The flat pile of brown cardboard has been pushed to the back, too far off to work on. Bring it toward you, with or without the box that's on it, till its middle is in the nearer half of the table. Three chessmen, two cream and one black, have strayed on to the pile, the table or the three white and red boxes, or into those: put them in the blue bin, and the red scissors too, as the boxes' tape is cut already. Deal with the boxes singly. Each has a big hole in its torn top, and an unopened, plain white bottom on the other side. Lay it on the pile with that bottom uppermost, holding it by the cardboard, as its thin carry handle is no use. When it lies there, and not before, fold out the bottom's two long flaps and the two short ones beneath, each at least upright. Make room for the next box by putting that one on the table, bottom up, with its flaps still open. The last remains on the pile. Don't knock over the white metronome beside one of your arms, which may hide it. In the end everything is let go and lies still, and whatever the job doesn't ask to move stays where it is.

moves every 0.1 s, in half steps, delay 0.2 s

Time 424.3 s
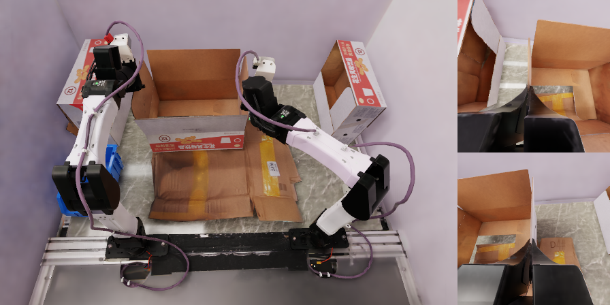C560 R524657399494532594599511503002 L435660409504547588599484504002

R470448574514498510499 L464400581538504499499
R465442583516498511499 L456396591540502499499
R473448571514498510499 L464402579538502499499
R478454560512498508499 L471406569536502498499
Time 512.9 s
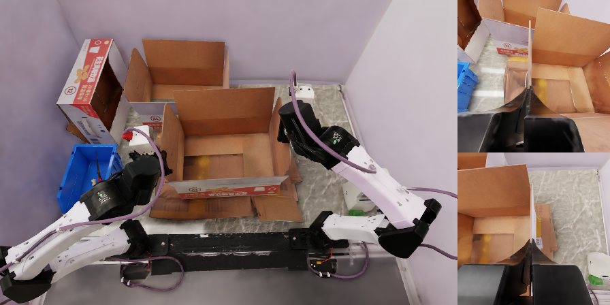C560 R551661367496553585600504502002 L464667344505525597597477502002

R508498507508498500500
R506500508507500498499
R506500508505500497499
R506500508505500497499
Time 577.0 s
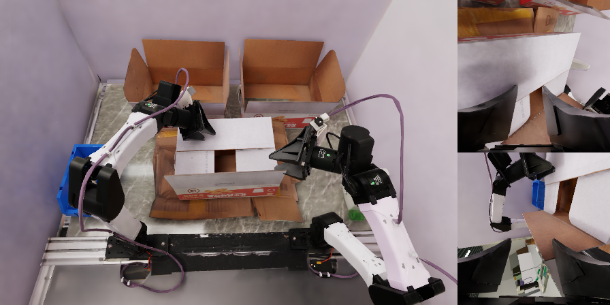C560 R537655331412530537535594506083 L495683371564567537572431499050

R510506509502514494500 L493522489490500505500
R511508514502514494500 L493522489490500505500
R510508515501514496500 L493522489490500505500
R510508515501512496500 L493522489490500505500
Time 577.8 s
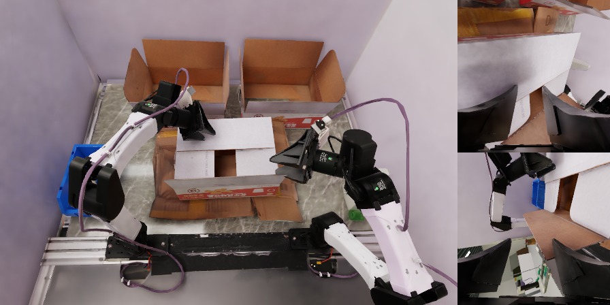C560 R537654329413531539535593505083 L495683371564567537572431499050

R503502505 L493522489490500505500
L493522489490500505500
L493522489490500505500
L493522489490500505500
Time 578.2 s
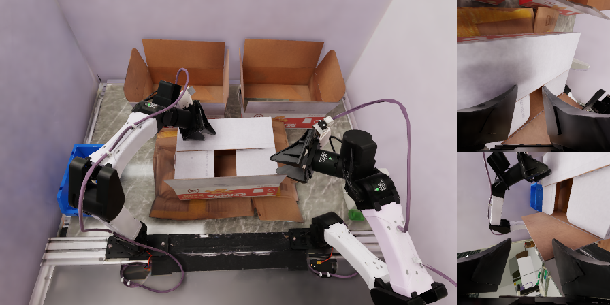C560 R538655330415532542537593504083 L495683371564567537572431499050

L493522489490500505500
L493522489490500505500
L493522489490500505500
L493522489490500505500
L493522489490500505500
L491522489490500505500
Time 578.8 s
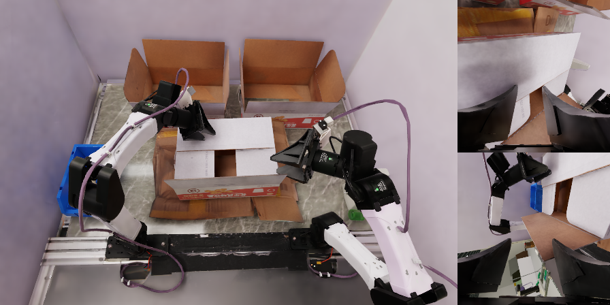C560 R538655331415532542537593504083 L495683371564567537572431499050

L493522489490500505500
L493522489490500505500
L493522489490500505500
L493522489490500505500
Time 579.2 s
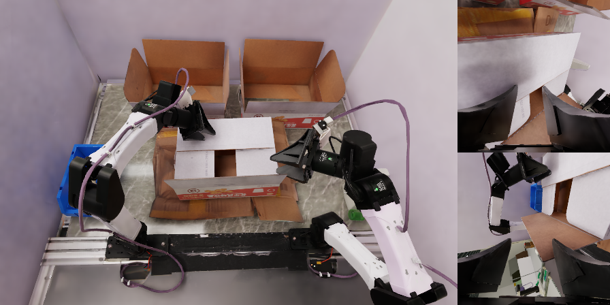C560 R538655331415532542537593504083 L495683371564567537572431499050

L493522489490500505500
R508472521 L487486486490500505500
R516446544 L482448482490500505500
R505440526500488494467 L454450480497496497480
R486452490501472490467 L430456482507494483480
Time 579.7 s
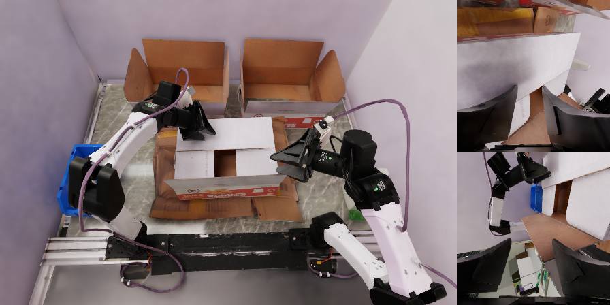C560 R539654333416532544537593504083 L494683370564569536573432500050

R474478453499466489475 L431460488516494475485
R470494431497464489500 L426458489524494468500
R470494424500464487500 L435454493534496462500
R469492428500466487500 L440458497535498460500
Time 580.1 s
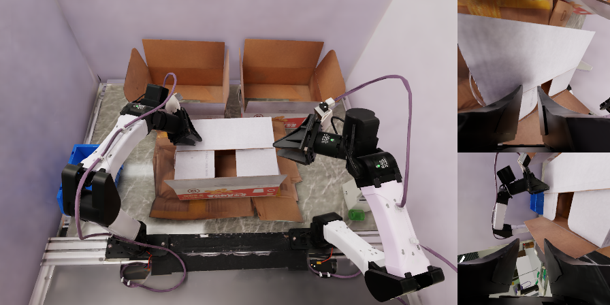C560 R538648338415535539540591506051 L484686366560572534574433511030

R470494433500468485500 L430462498536498463500
R473498438499470483500 L427466499535498465500
R475504445499474483500 L430470498537500467500
R470504439499470481500 L454470499532502476500
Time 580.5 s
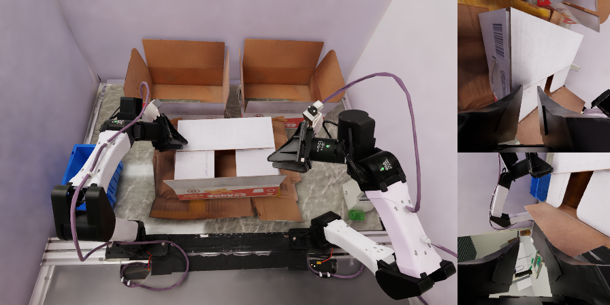C560 R533646326410537524542589517051 L472686363567560543562422512030

R467504430500468479500 L482460503530508484500
R477500445540456476500 L503440509533512487500
R490500472582450478500 L507438512533512489500
R504504495616444482500 L507440511530510490500
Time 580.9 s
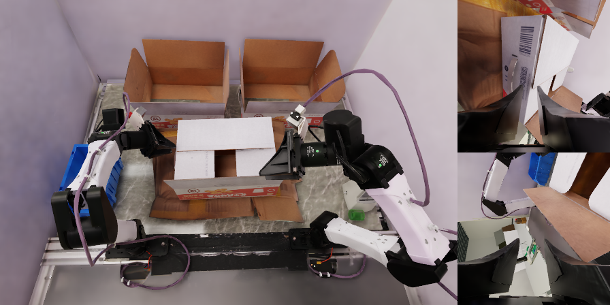C560 R527646316410544508544586526051 L464690362569554548555418513030

R510504501632438483500 L505442510528510491500
R511504499641430483500 L504448507524508490500
R512500503647430483500 L502458507517506492500
R512502508649430483500 L500470508512504495500
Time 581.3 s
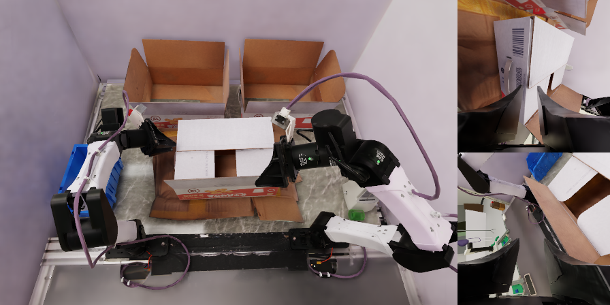C560 R524647315412548506536558573051 L465687362572549549554416506030

R512500510651430484500 L500478506507502498500
R516518517612450489500 L501486504
R515540525571470492500 L499496502
R512562531537488494500
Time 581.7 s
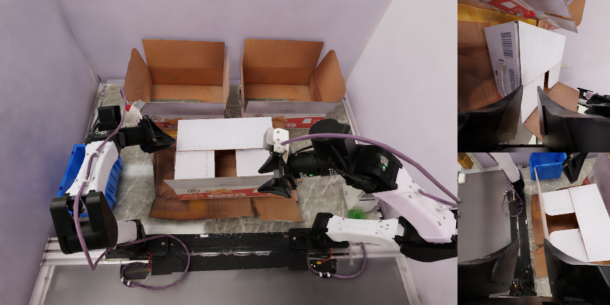C560 R524647314413548506505496600051 L465682363574544551551414499030

R504558530520494497500
R498542520512496501500
R494516507507492506500
R494508500504492507500
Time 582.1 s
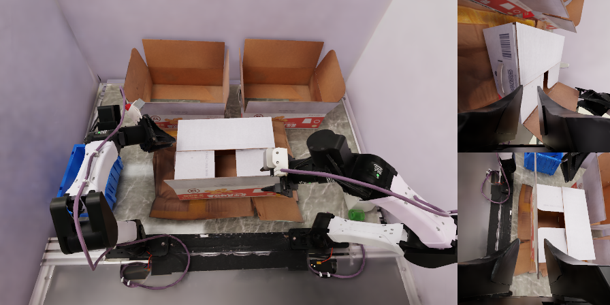C560 R527657319415552511498475597051 L465682363574543551551414498030

R494506498502492507500
R496512499501494504500
R497512497499492504500
R495512496499494504500
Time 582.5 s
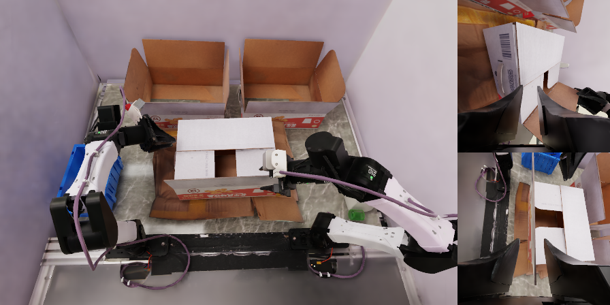C560 R527661321414550512498473596051 L465682363574543551551414498030

R495512496499494504500
R495512494499492502500
R498506493499494504500
R498500493499494504500
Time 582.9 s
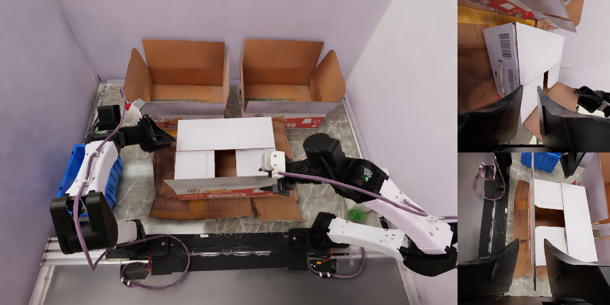C560 R527664322414550512498473596051 L465682363574543551551414498030

R497498491499494504500
R497494491499494502460
R497496491499494502460
R497498491498494501461
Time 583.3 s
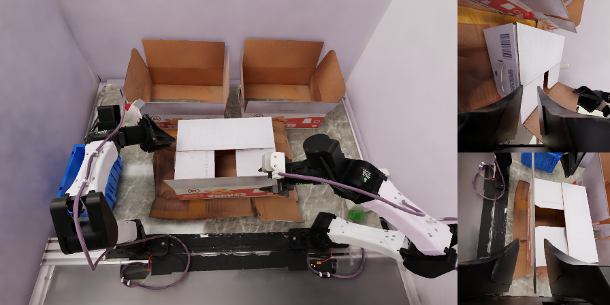C560 R527664322414550512498472596045 L465682363574544551551414499030

R498498491498494501488
R498498493498496501494
R500498494
R499498496
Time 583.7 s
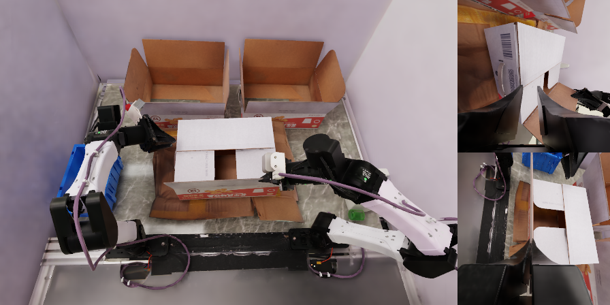C560 R527664322414549511497472596002 L465682363574544551551414499030

R499498496
R499498496
R499498496
R499498496
R499498496
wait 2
L502508501
L506514502
L507520504
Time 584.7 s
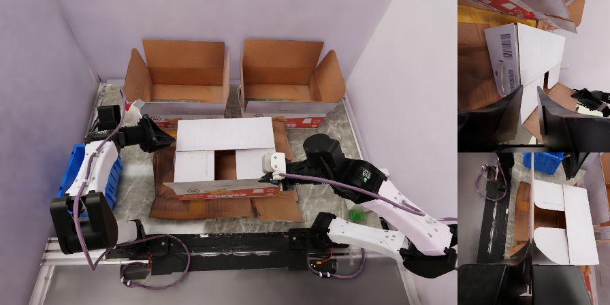C560 R526664321413549510496473596002 L465682363574544551551414499030

L507522504
L510528501
L515532500
L519534499
L518530497
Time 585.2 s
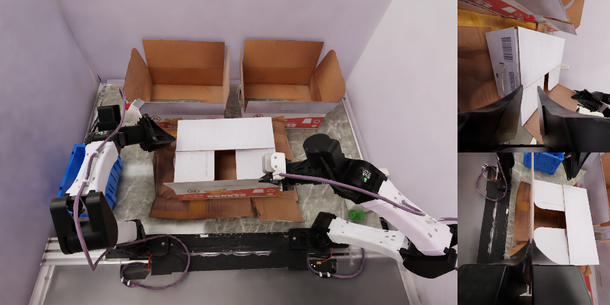C560 R526664321413549510496473596002 L465683364573543552552414499030

L513524498
L509522497
L509520497
L509520497
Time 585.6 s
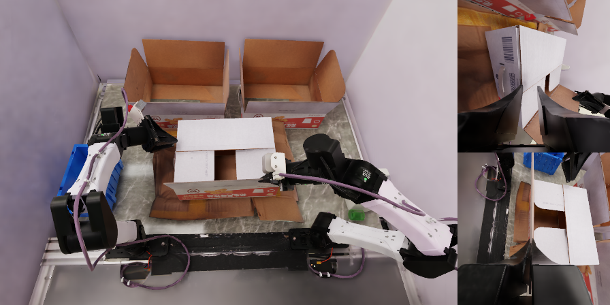C560 R526664321413549510496473596002 L466684364573543553551414499030

L510520495
L507518496
L505512497
L502506501
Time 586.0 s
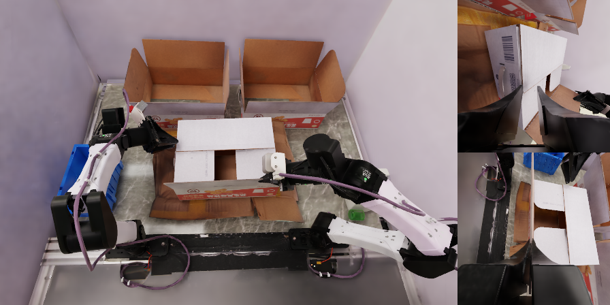C560 R526664321413549510496473596002 L467685364573544552552414499030

L499504502
L500504500
L500504500
hold
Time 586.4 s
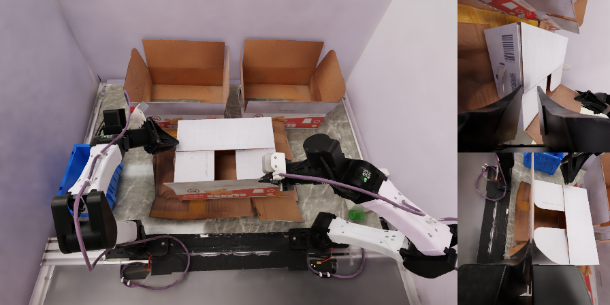C560 R526664321413549510496473596002 L467686363574544552552414499030

hold
hold
hold
hold
